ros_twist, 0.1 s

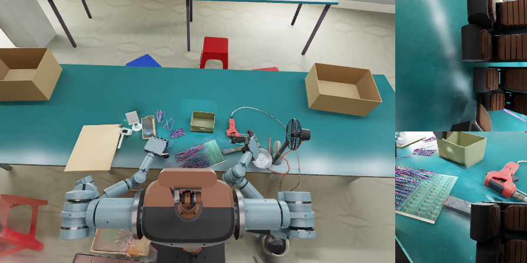R 468 -273 122, 31 75 -58, -46 65 61, 144, tips -79 -43 124, -125 -203 92, -100 -217 86, -14 -82 62, 5 -92 53. L 469 177 2, -2 4 -100, 100 7 -1, 0, tips -72 87 95, -66 99 98, -38 89 78, -12 82 62, 8 92 54. Camera -156 -18 1219, 53 -1 -85, 0 -100 2

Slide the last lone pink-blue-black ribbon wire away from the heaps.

right_twist: {linear: {x: 0.000, y: 0.000, z: 0.000}, angular: {x: 0.00, y: 0.00, z: 0.00}}
right_gripper: {position: 0.145}
right_thumb: {thumb_x: 0.000, thumb_y: 0.000, thumb_z: 0.000}
right_index: {index_x: 0.000, index_y: 0.000, index_z: 0.000}
right_middle: {middle_x: 0.000, middle_y: 0.000, middle_z: 0.000}
right_ring: {ring_x: 0.000, ring_y: 0.000, ring_z: 0.000}
right_little: {little_x: 0.000, little_y: 0.000, little_z: 0.000}
left_twist: {linear: {x: -0.042, y: 0.045, z: 0.000}, angular: {x: 0.00, y: 0.00, z: 0.00}}
left_gripper: {position: 0.000}
left_thumb: {thumb_x: 0.000, thumb_y: 0.000, thumb_z: 0.000}
left_index: {index_x: 0.000, index_y: 0.000, index_z: 0.000}
left_middle: {middle_x: 0.000, middle_y: 0.000, middle_z: 0.000}
left_ring: {ring_x: 0.000, ring_y: 0.000, ring_z: 0.000}
left_little: {little_x: 0.000, little_y: 0.000, little_z: 0.000}
